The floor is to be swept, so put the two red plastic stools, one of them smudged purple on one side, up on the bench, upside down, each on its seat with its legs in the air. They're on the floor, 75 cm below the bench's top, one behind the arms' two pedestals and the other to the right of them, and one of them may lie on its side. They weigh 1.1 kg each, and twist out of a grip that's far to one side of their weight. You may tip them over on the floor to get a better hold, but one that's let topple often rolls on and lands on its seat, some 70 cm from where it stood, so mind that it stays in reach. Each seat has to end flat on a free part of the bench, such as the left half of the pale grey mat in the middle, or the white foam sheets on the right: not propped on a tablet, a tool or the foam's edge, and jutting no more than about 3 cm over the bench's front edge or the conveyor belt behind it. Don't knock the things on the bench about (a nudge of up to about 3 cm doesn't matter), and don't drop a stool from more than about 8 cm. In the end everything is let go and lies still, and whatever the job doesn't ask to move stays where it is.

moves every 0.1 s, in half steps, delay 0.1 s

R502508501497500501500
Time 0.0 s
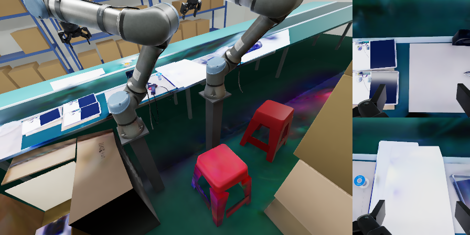C541 R517552569474587543587502549087 L356553485477588542589501546088

R504528502491504500500
R510558503479508500500
R518588505468514501500
R528614504459518505500
R537632500451524510500
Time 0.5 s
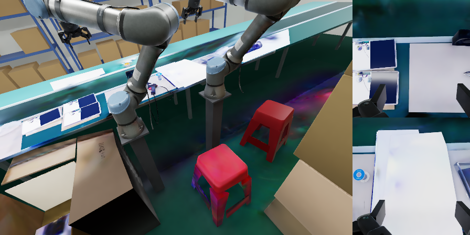C541 R520566569476593529590511542087 L356553485477588542589501546088

R544642494444530515500
R552646488437536523500
R558644482435542531500
R561636476437550541500
R563620477439556549500
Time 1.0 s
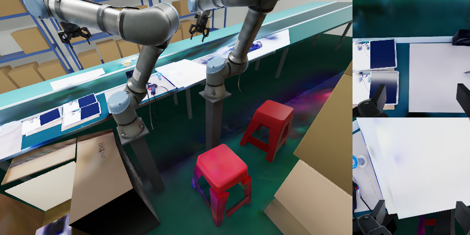C541 R532598566460591493591541502087 L356553485477588542589501546088

R563604480442562555500
R566584484449568561500
R568568489457572563500
R574554495464574562500
R578542499471572562500
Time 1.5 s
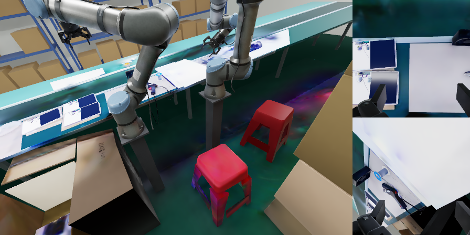C541 R547617563418557496548565441087 L356553485477588542589501546088

R583532502477570558500
R582526504483566552500
R580520503488560543500
R571516500491550534500
R557512497495538527500
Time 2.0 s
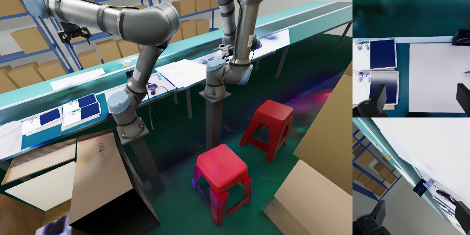C541 R563622563409527532492564423087 L356553485477588542589501546088

R535508499496524516500
R514504499498510508500
hold
hold
hold
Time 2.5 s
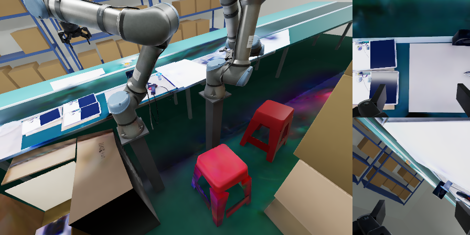C541 R569623563412519544475560424087 L356553485477588542589501546088

hold
R505502503498504504500
R517506507492512511500
R537514516481524526500
R559526521473536542500
R584538525464548558500
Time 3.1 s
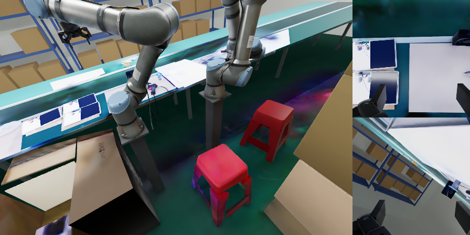C541 R575626565416512553458548423087 L356553485477588542589501546088

R608552523459558571500
R634570514454566584500
R656592499455572594500
R672616473457578604500
R680640441462582611500
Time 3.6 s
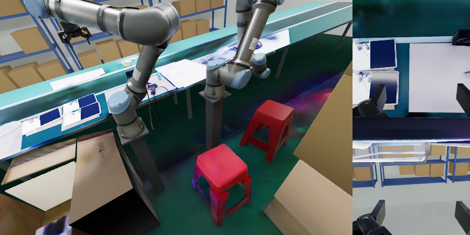C541 R606643567455491589414479454087 L356553485477588542589501546088

R680664405469586615500
R667684370478590616500
R641700338485592615500
R608708311493594613500
R569710291500594605500
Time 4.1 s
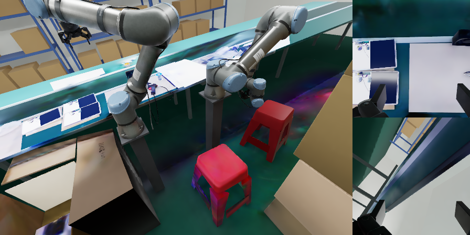C541 R641685537531501595460409514087 L356553485477588542589501546088

R527702284503592595500
R487686290507588583500
R456664305509580571500
R438640329510572558500
R433610361507560545500
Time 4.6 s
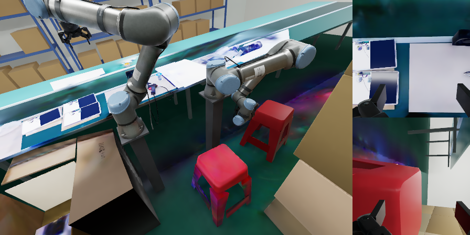C541 R639725491575533558533406510087 L356553485477588542589501546088

R442580398507546533500
R459546437503528520500
R480520473501512510500
R494506494
hold
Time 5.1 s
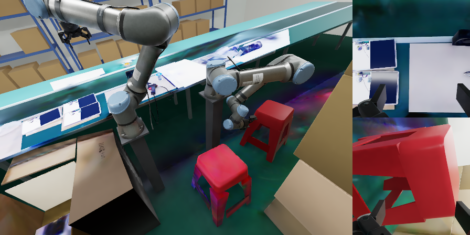C541 R631736477579544542549413499087 L356553485477588542589501546088

hold
hold
R504504497
R515514494503506499500
R536530488505512498500
R556546485511520497500
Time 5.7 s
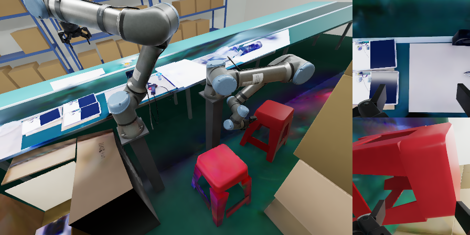C541 R633738476581543540548413496087 L356553485477588542589501546088

R570560481514526496500
R579568481519532494500
R584572480524536493500
R586572481533540490500
R583572482539542487500
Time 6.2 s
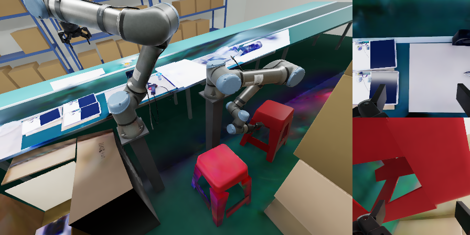C541 R651753472591533525540413470087 L356553485477588542589501546088

R578570486544542483500
R568568487549540481500
R556564490553540479500
R542560489557538479500
R533558490558534477500
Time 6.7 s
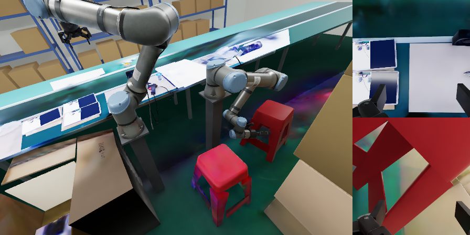C541 R666768469599514502511430430087 L356553485477588542589501546088

R522556489558530477500
R512554491555526478500
R503550490553524479500
R499546490546520482500
R496538491540516485500
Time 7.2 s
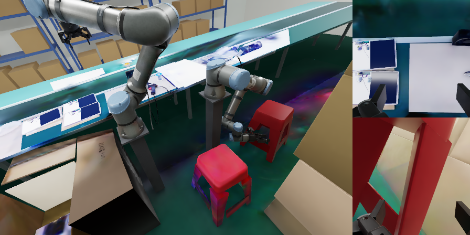C541 R669780467599499484485466407087 L356553485477588542589501546088

R495530493531512489500
R496518495519506494500
R498508499506502497500
hold
hold
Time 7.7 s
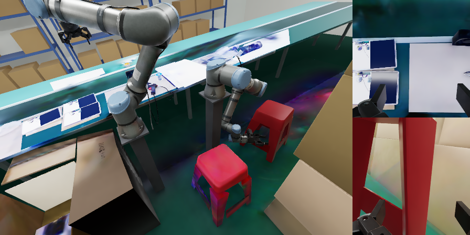C541 R668784466598497479479480404087 L356553485477588542589501546088

hold
hold
R510502499
R522502498
R530502496
R533500498
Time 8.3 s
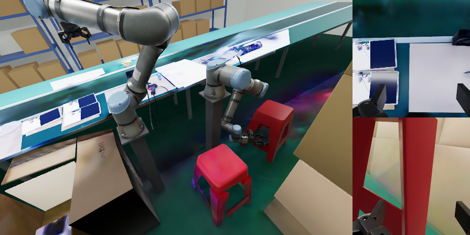C541 R671785465598497479479480404087 L356553485477588542589501546088

R533500498
R533500498502502501500
R533498498
R534498496
R534496496
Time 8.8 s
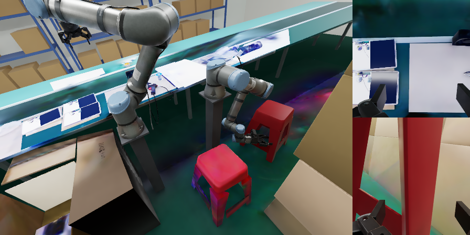C541 R677785464598498478478480404087 L356553485477588542589501546088

R532496495
R532496495
R532498495
R529498497
R524496497
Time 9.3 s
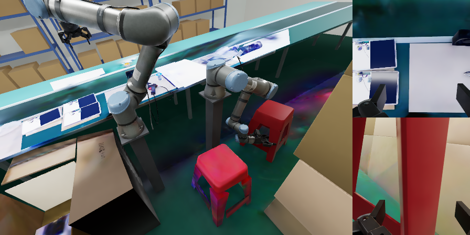C541 R684785463598498478478480404087 L356553485477588542589501546088

R519496499
R517496498
R513498500
R512496500
R509496500501500498460
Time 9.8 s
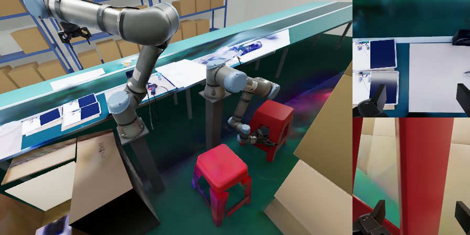C541 R687785462598498478478480404087 L356553485477588542589501546088

R504496500501500498460
R504498502501500498460
R502498501500500500460
R502500501500500500460
R502500501500500500460
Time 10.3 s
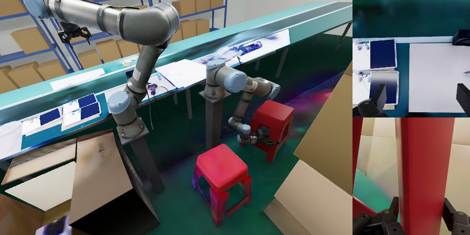C541 R687784462598498478478480404056 L356553485477588542589501546088

R502500501500500500460
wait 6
R500488500
R500478500503500499490
R502468501505500498490
R505466503508500498490
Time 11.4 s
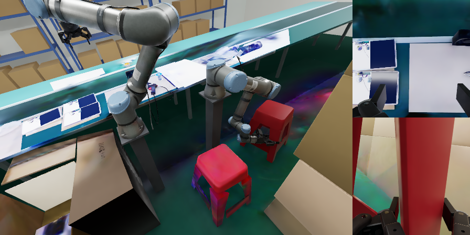C541 R687782462598498478478481404056 L356553485477588542589501546088

R505464503505500498490
R504464502505500498490
R504464502
R505464503507500499490
R505464503505500498490
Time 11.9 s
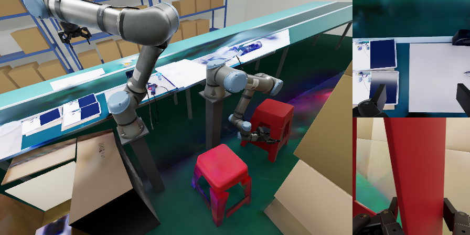C541 R687776462598499478478484404057 L356553485477588542589501546088

R505464503507500499490
R504476502
R505486503
R504496502
R504496502
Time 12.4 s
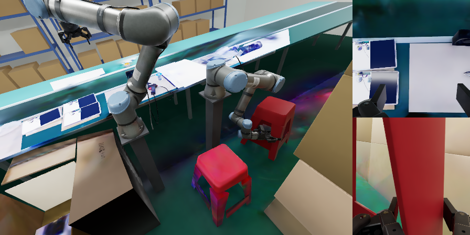C541 R687771462598500478478487403057 L356553485477588542589501546088

R504496502
R504496502
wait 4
R505496503
R521486512497500501490
R544468524495502502490
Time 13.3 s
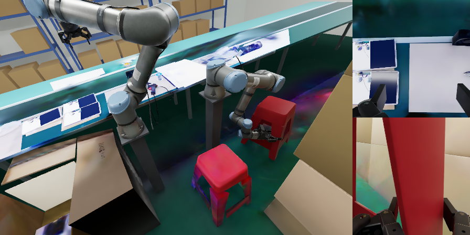C541 R688770463598499478478487403057 L356553485477588542589501546088

R568448537489504503490
R587426550486504504490
R601404562485504506490
R608380573483506507490
R611356581480508507490
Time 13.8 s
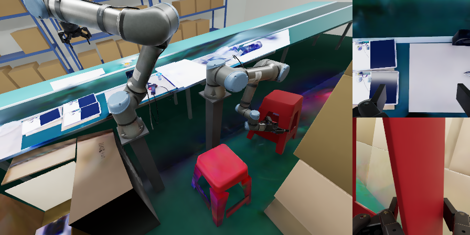C541 R708752474597500475476477406057 L356553485477588542589501546088

R607332584477508508490
R598312583476508510490
R585292583476508510490
R569274579474508511490
R548262570474508511490
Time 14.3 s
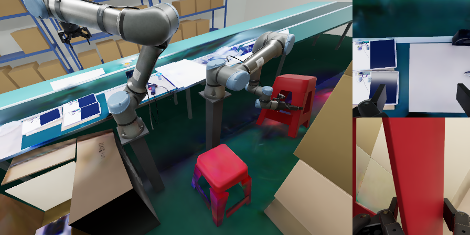C541 R729709493595502468472458414058 L356553485477588542589501546088

R526252560473510512490
R505250549474510511490
R485250535474510511490
R466258520474508511490
R450268504474508513490
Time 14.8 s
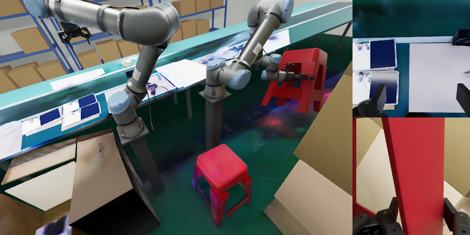C541 R730653503592503461471438427058 L356553485477588542589501546088

R437282491475508512490
R429300479476508510490
R424320472478506511490
R425342466481506510490
R429364463484506509490
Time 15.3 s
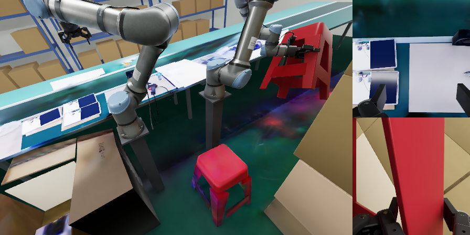C541 R714608499589504455474424441058 L356553485477588542589501546088

R435390464485504507490
R447414469487504507490
R459440475491502504490
R476464485495502502490
R489486492
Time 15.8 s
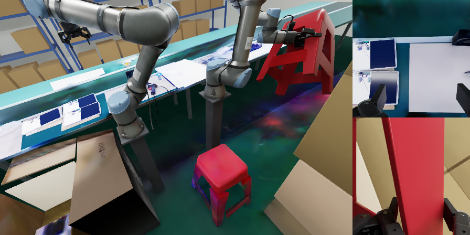C541 R702590492588503452475418448058 L356553485477588542589501546088

R498496499
hold
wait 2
R502496505499498502490
R503486524496490503490
R504470555493478505490
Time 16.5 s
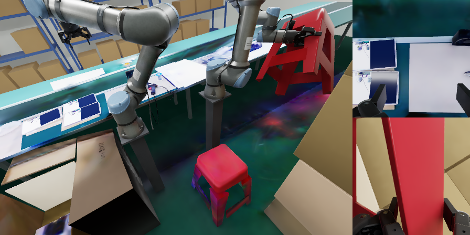C541 R702589493589504454476417449058 L356553485477588542589501546088

R500454587487466507490
R493440613482456508490
R482426636478446506490
R467414655474438506490
R446404669471432503490
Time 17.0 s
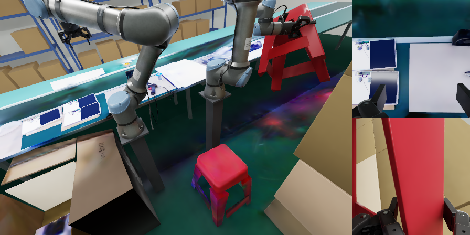C541 R700575519599504487498410457058 L356553485477588542589501546088

R420396675467426498490
R390392677465420492490
R360390669465416485490
R332390657468414480490
R309392633469414474490
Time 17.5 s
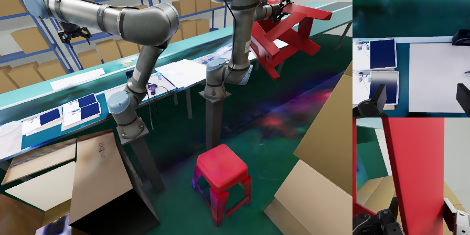C541 R674551558588502547510401486058 L356553485477588542589501546088

R290398609471416470490
R277402579476418464490
R271410548480420462490
R273422519485424460490
R284432496490428460490
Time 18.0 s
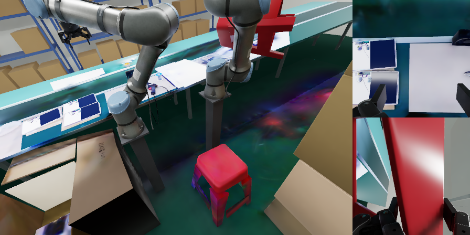C541 R624530575541498591484401505058 L356553485477588542589501546088

R300442475496434461490
R323452458499442465490
R349462451503452470490
R380472453504460475490
R412480461503470481490
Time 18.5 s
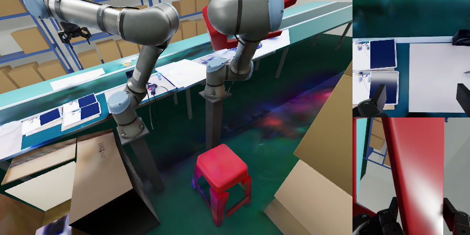C541 R585519567497493600459409492057 L356553485477588542589501546088

R447494476500482488490
R476496489500494496490
R495498497
hold
hold
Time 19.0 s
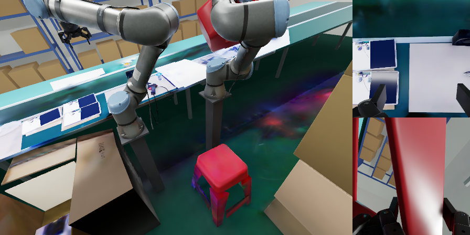C541 R578518563489493599455411489057 L356553485477588542589501546088

hold
hold
R491506509499496497490
R466512529500486488490
R429524555500470475490
R388538576501456464490
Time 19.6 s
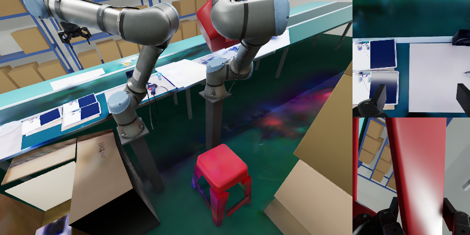C541 R573519568481494598451414485057 L356553485477588542589501546088

R355554582505442457490
R325566578512432452490
R308580564521426450490
R297588542527422451490
R300594516533420456490
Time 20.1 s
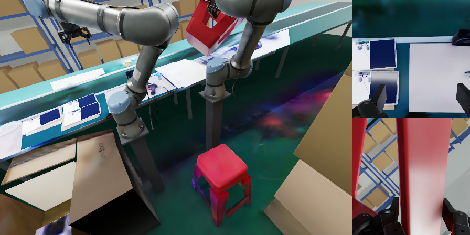C541 R534535584433500575441439447055 L356553485477588542589501546088

R313596491536420463490
R332594470538424473490
R358588456537432479490
R387576452532442488490
R418558458527456492490
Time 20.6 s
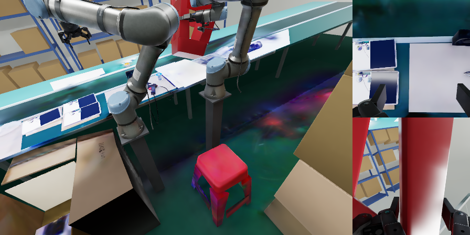C541 R497555578404504527473471408055 L356553485477588542589501546088

R452538471515472497490
R480516487508488498490
R495504497
hold
hold
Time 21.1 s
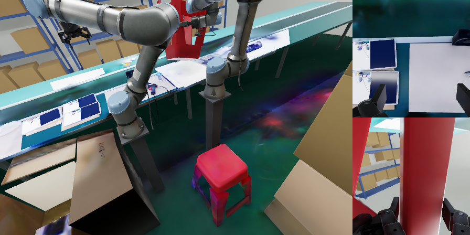C541 R491560574401504515484478404055 L356553485477588542589501546088

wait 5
R498512495503500499490
R491542479513500498490
R483584456526500494490
R479616434537500491490
R485636419543500487490
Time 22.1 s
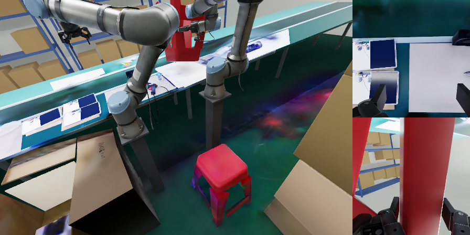C541 R489572568401505516483492402055 L356553485477588542589501546088

R493640409545500488490
R501630411543500487490
R506606423535500490490
R509572450523502492490
R506534476510500499490
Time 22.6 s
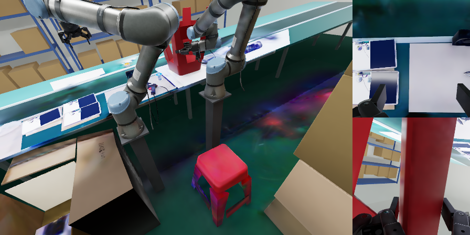C541 R488599550402509518484523404056 L356553485477588542589501546088

R504510493
hold
R503502499
hold
hold
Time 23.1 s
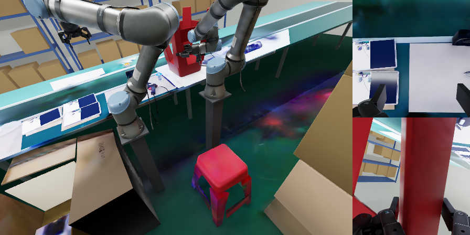C541 R488599550402508518485525404056 L356553485477588542589501546088

hold
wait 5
R501502498498502499532
R501502498498502499532
R500502500498500499532
R500502500500498500524
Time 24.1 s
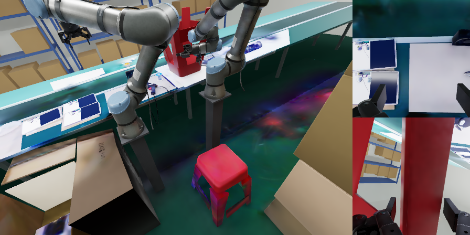C541 R489600549402509519484524404074 L356553485477588542589501546088

R500500500500500500513
hold
hold
hold
hold
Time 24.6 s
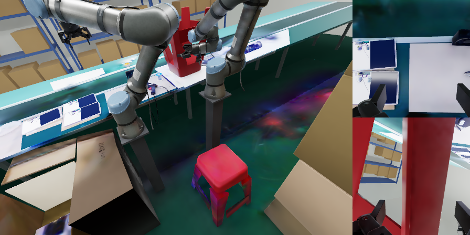C541 R489600549402509519484524404087 L356553485477588542589501546088

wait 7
R506502501
R525506500
R548508499500498500500
R573510496499498502500
R586508492498498504500
R591506484497498505500
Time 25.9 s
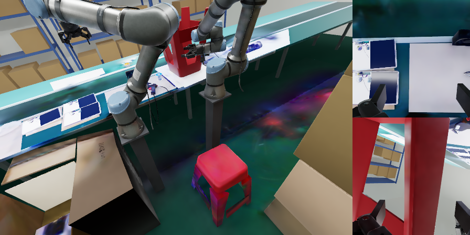C541 R500602549402508518484523404087 L356553485477588542589501546088

R584500480499498506500
R571498479499498506500
R547498485
R522498494
R504500497
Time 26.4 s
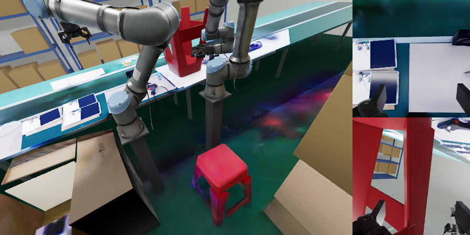C541 R514602545402505517485521403087 L356553485477588542589501546088

hold
hold
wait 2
L497506494498498499500
L486522479494494494500
L471546452486486488500
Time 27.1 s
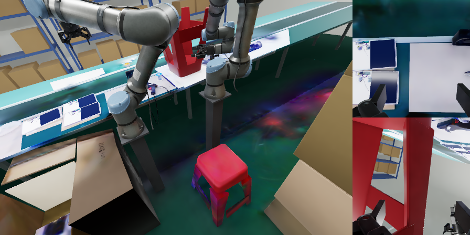C541 R514602545402505517485521404087 L355554484477588541588501547088

L460570423478478481500
L457592392470470477500
L460606364464466469500
L472616339459462462500
L491618317457460454500
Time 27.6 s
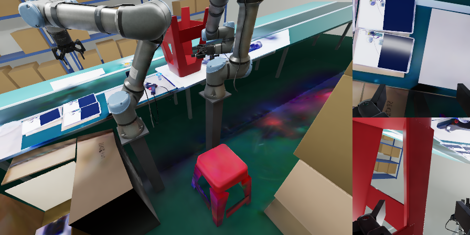C541 R514602545402505517485521404087 L347572462487597518577499564088

L518616300455460446500
L549606290454460438500
L579592288456464430500
L609570293461466426500
L632548305467470418500
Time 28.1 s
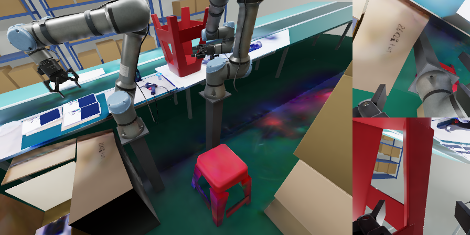C541 R514602545402505517485521404087 L358597412538591483550495587088

L648524321475476416500
L655504341484482412500
L657486358495488413500
L653474374509492413500
L645470385521496420500
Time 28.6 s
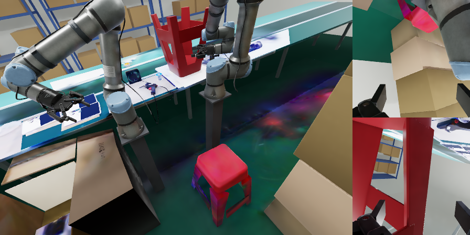C541 R514602545402505517485521404087 L393597375589543483528478593088

L635474396531500426500
L624484406542504436500
L617498416549506447500
L609514425557506458500
L605534437560508469500
